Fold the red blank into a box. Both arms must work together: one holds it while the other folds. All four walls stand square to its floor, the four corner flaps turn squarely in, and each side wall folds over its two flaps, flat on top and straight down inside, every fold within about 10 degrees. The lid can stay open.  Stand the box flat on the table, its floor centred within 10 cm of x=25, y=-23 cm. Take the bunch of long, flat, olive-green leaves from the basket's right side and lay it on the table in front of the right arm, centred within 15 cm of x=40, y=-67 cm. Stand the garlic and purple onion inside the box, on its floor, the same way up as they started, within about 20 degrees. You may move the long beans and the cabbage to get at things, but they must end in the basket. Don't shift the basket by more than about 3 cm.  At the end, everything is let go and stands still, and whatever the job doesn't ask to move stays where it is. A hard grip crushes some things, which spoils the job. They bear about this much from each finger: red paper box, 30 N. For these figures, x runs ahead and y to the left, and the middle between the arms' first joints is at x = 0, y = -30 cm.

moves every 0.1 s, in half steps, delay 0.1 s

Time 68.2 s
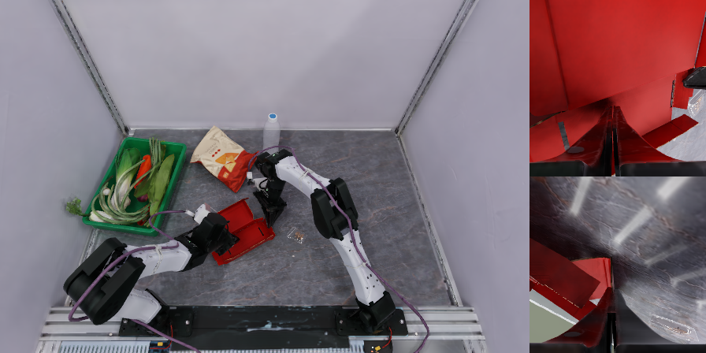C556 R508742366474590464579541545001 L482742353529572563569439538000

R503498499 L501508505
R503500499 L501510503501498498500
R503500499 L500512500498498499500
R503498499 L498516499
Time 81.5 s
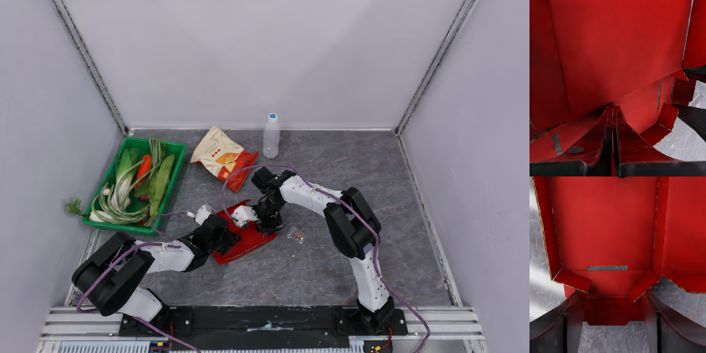C556 R503741361460589478451500587045 L483744355530570565567436538000

R487498483502498501493 L490516489494500506500
R489498484502498501491 L490516489494500506500
R491498488502498501495 L490516489494500506500
R493498489 L490516489494500506500
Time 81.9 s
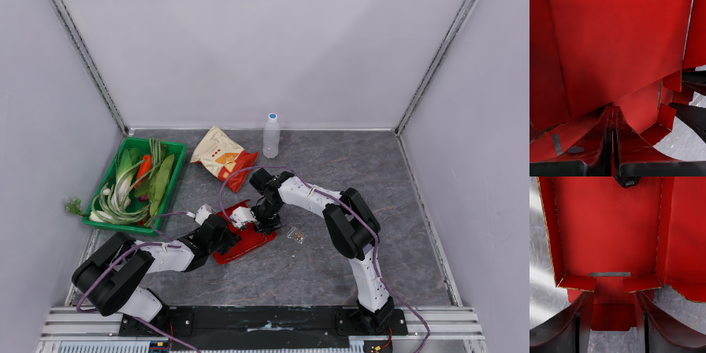C556 R502741360461589477451501587033 L483744355530570565567436538000

R493498491 L490516489494500506500
R493498491 L490516489494500506500
R494498490 L490516489494500506500
R498500487500498500500 L490516489494500506500
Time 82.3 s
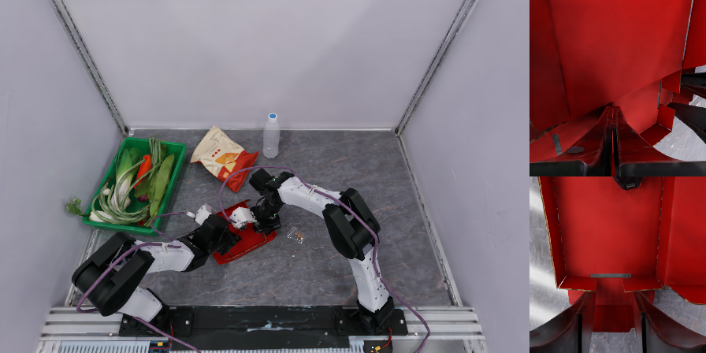C556 R502741359461589477450501587032 L483744355530570565567436538000

R504498486499498497500 L490516489494500506500
R515484495 L490516489494500506500
R525472496498500496500 L490516489494500506500
R528456503496510495500 L490516489494500506500
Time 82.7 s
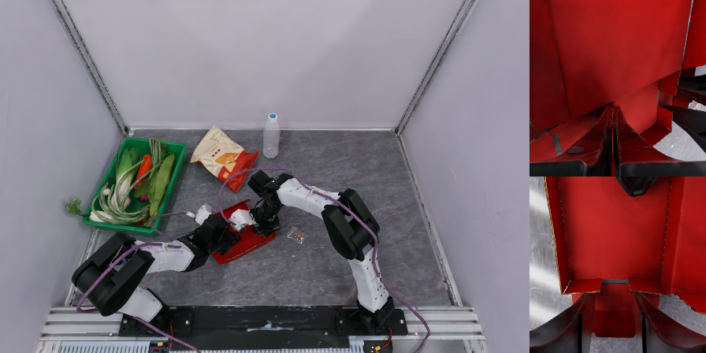C556 R502741358461589476450501586032 L483744355530570565567436538000

R532440509494520494500 L490516489494500506500
R523438516490532494500 L490516489494500506500
R516442524488544493500 L490516489494500506500
R511454521486550489495 L490516489494500506500
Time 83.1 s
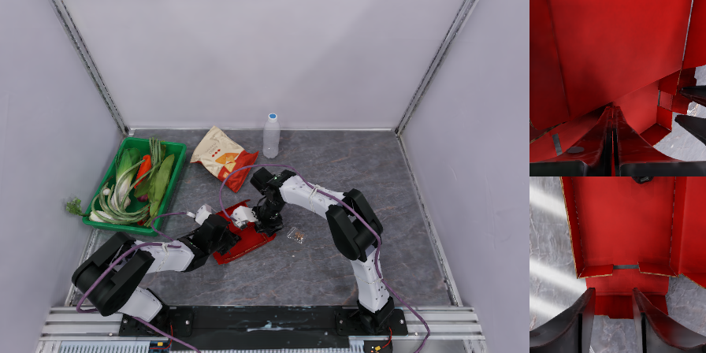C556 R504737358462589475457507590032 L483744355530570565567436538000

R509468512482554487495 L490516489494500506500
R511476509479556485500 L490516489494500506500
R512484512479556485500 L490516489494500506500
R512490514477556484500 L490516489494500506500
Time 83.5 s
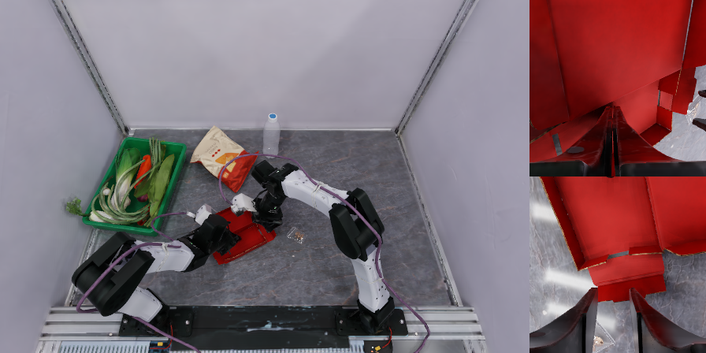C556 R504733359461589477479515597028 L483744355530570565567436538000

R512496514476556481500 L490516489494500506500
R514502515476558481500 L490516489494500506500
R515504514474558480500 L490516489494500506500
R517504515474558480500 L490516489494500506500
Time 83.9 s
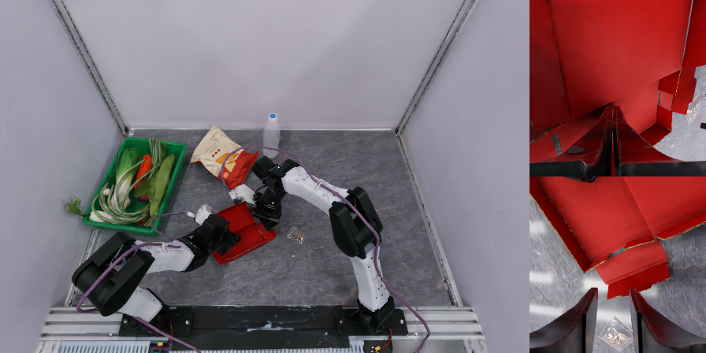C556 R504731360460589478504526597028 L483744355530570565567436538000

R515504518476556481500 L490516489494500506500
R516504521477556480500 L490516489494500506500
R517504519477556480500 L490516489494500506500
R516506521477556480500 L490516489494500506500
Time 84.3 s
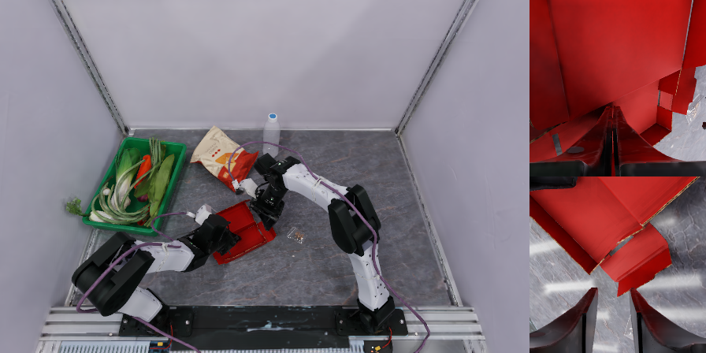C556 R505732361461589478530535589028 L483744355530570565567436538000

R518506520477558480500 L490516489494500506500
R518506520477558480500 L490516489494500506500
R520508521478556478500 L490516489494500506500
R519508523478556478500 L490516489494500506500
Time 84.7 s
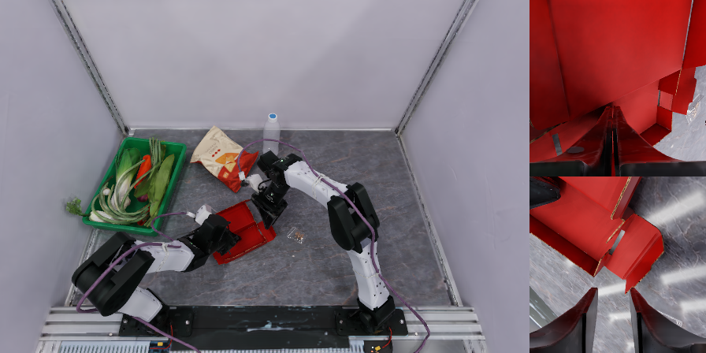C556 R506732363461589477553542574028 L483744355530570565567436538000

R519508523478556478500 L490516489494500506500
R522510525482548480500 L490516489494500506500
R524510526487540483500 L490516489494500506500
R522510525492528486500 L490516489494500506500
